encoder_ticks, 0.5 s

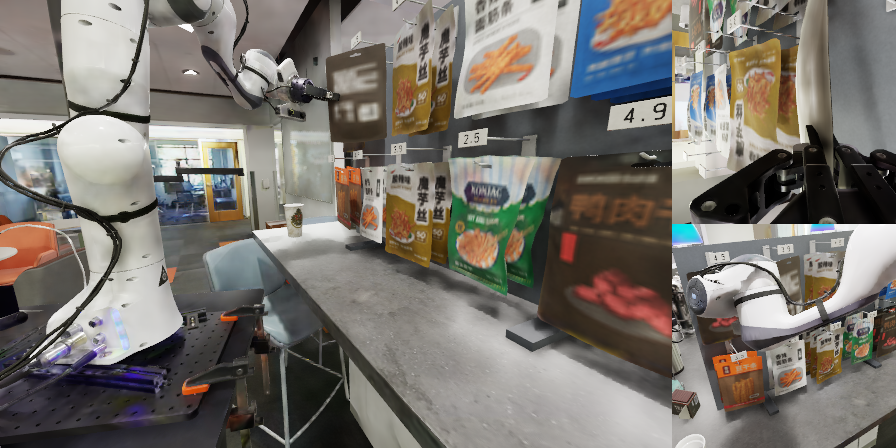R joints 27 7 41 -98 -73 77 108, 452 370 521, 74 -60 -30, 63 78 0, 7. Camera 316 -531 291, 13 97 -19, 99 -14 -3
2360,2126,2520,934,1214,2921,3275,7

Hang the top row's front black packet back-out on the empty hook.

2374,2180,2513,990,1185,2903,3265,7
